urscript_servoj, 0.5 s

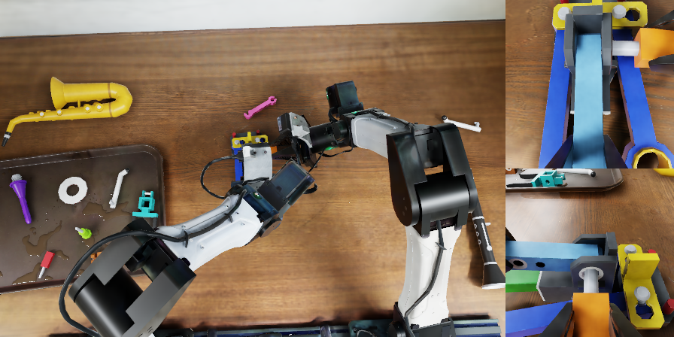R joints 10 129 76 -20 -66 -69, 390 -24 49, -4 92 -38, 100 4 -1, 22. L joints -48 104 58 -21 -30 -46, 317 21 58, 59 9 -80, 10 -99 -4, 17. Camera 27 35 890, 36 -1 -93, -4 -100 0
servoj([0.1740, 2.2493, 1.3224, -0.3472, -1.1547, -1.2027]) # right
rq_move(195) # right
servoj([-0.8462, 1.8070, 1.0040, -0.3606, -0.5307, -0.8045]) # left
rq_move(208) # left

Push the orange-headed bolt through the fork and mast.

servoj([0.1393, 2.2538, 1.3419, -0.4329, -1.1545, -1.2684]) # right
rq_move(229) # right
servoj([-0.8454, 1.8022, 1.0026, -0.3577, -0.5003, -0.7995]) # left
rq_move(249) # left
